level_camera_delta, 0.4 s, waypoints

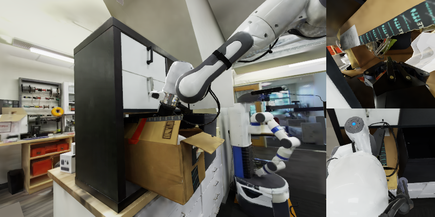R -35 92 606, -37 87 34, 53 49 -69, 1. Camera 356, 0 -6 100, 100 5 0

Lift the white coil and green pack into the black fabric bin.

R501510514527503500499
